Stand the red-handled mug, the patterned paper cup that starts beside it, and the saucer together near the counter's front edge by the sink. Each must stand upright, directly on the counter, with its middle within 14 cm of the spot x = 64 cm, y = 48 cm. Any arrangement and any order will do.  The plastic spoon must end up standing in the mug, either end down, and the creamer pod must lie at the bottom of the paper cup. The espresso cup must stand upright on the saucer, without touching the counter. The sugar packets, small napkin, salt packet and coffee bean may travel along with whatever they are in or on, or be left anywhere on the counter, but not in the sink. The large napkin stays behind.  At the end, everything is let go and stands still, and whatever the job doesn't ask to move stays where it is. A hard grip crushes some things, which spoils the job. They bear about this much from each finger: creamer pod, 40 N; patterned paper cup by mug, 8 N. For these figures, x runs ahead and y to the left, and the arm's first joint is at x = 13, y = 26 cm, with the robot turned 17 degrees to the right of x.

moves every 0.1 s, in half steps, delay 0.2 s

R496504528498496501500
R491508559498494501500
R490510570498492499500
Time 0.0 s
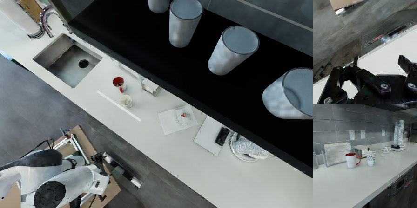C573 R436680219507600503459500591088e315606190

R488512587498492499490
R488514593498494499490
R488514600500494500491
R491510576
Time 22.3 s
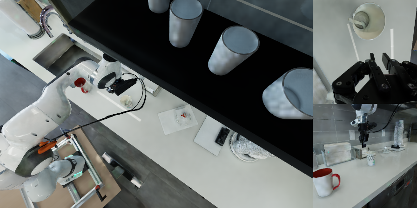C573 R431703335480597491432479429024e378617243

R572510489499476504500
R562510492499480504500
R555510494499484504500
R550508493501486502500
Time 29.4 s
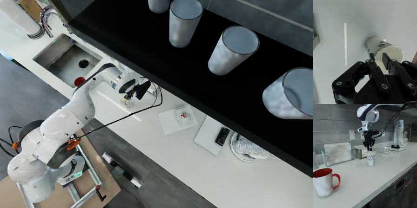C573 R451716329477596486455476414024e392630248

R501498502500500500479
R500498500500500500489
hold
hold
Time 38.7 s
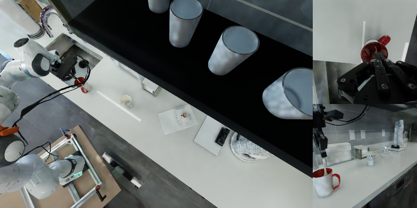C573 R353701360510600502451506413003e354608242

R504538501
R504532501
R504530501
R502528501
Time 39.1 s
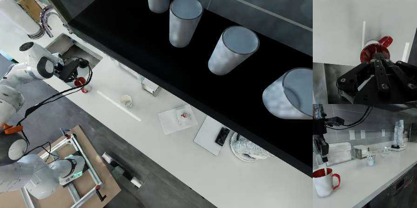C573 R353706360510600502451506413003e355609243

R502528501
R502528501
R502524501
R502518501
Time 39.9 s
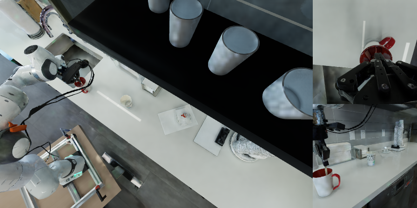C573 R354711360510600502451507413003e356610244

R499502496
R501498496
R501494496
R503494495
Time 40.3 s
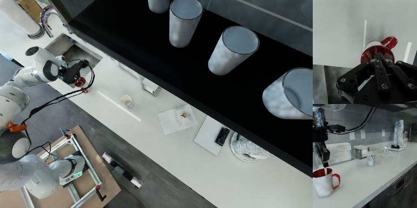C573 R354712361510599504451508413003e356610244

R501494498
R501498498
hold
hold
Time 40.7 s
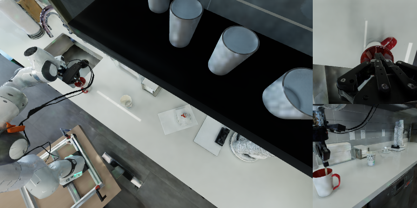C573 R354711360511599504451509413003e355609244

hold
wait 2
R499502502500498500521
R499502502500498500521
R499500502500498500520
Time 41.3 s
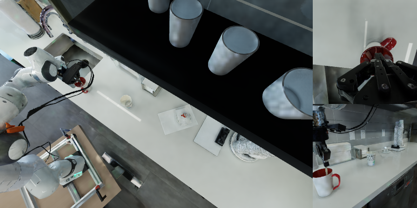C573 R354711360511599504451509413004e355609243

R499500502500498500510
hold
hold
hold
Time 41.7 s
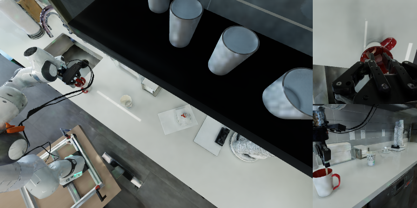C573 R354711360511599504451509413025e355609243

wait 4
R498482501
R498460501
R509428495501502504500
R519398486502502508500
R544414466507506517510
R567438451511506522510
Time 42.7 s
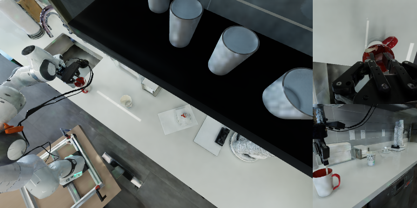C573 R354707361511599506452511413025e354608242

R584470437514508525508
R569492444511506517500
R567504445513508517509
R563508444516508520509
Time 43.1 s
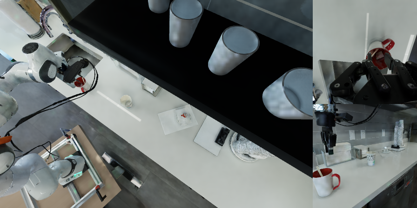C573 R363698358501599512449510415035e351605235

R570508441520508523507
R562504448516508518500
R566502447516508518508
R564502449518508520508
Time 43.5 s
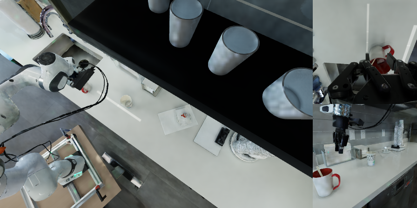C573 R374700352491598519445511417044e349603229

R571502445520508523508
R559502453516506518500
R562502454516508520508
R560502455519508521508
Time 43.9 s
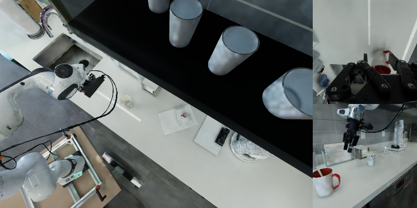C573 R384701346482594527441512420052e349602225

R567502451520508525507
R554500457516506520500
R554498457517504522508
R553498459518504526508
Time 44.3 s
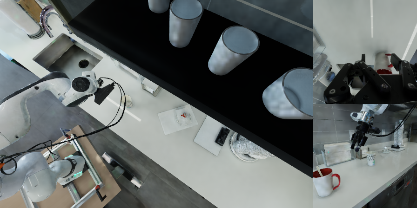C573 R396702340475590536436513424060e351602224

R560498457519504530507
R550500464516504526500
R555502467518504526508
R558500472521504527508
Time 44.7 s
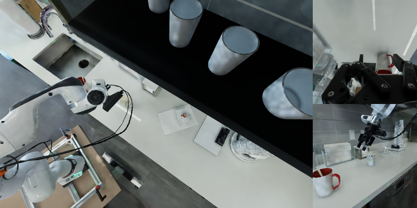C573 R406703334468584544433512427068e353602223

R567498472524504530508
R556494479521504527500
R563496479521504527512
R567496480523504529512
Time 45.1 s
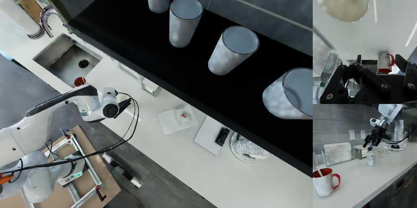C573 R415704327461577551429511430076e359603223

R575494478526504530510
R564494485523502527500
R570498483523504527500
R572500483525504528500
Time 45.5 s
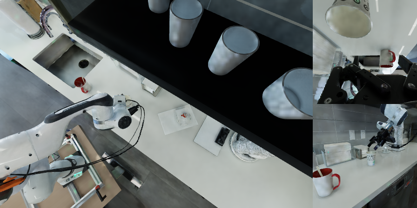C573 R425706321455568558426508434088e366605224

R579500478526504530500
R566498484524504524500
R568500484524504524500
R563500487523504522500
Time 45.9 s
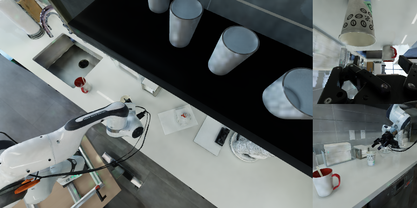C573 R435708316450557565423505436088e376609225

R560498490521502523500
R555498490520502519500
R550496493520502517500
R541492496517502516500
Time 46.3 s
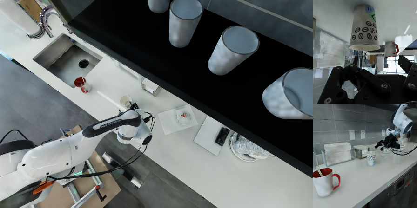C573 R443710312447548570421502439088e385614225

R535490498517500514500
R529486500516500510500
R527486500516500510500
R525486501514500511500
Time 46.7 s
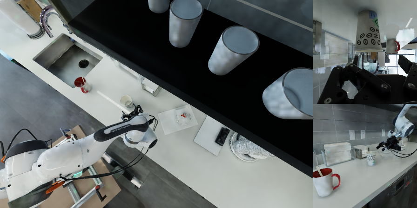C573 R448712310446542572420500440088e392618224

R525486499514500511500
R523486499513502509500
R519484501512502507500
R513482502511500507500
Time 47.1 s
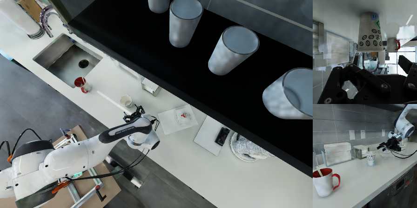C573 R451713309445539573420499440088e395620224

R509480503510500505500
R507478504510500505500
R506480505510500505500
R506480505510500505500
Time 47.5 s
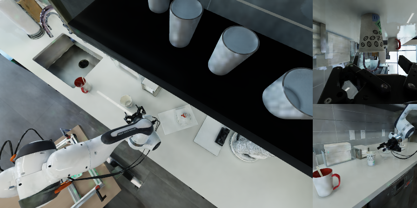C573 R452714309445538574420499441088e396621224

R507484502507500504500
R506490500
R504496501
hold
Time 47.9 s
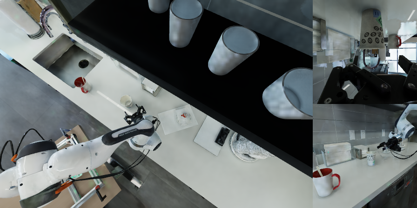C573 R452711309444535575419499441088e396622224

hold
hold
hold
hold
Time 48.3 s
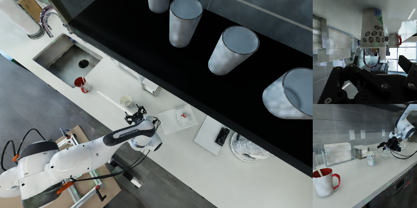C573 R453711309444534576420500441088e397623224

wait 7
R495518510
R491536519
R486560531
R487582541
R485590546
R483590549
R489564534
